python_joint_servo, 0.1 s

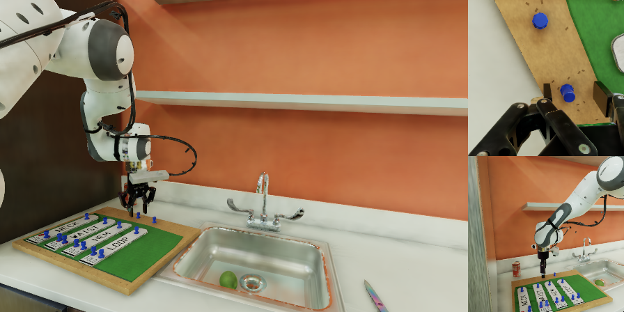R joints 8 40 12 -99 -10 138 -40, 629 221 155, -1 0 -100, -89 45 1, 46. Camera -78 -368 532, 95 28 -16, 29 -96 5
arm.servo_j([0.148, 0.697, 0.206, -1.730, -0.181, 2.401, -0.696])
arm.gripper.move(0.046)

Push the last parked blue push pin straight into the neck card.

arm.servo_j([0.161, 0.714, 0.195, -1.714, -0.180, 2.411, -0.695])
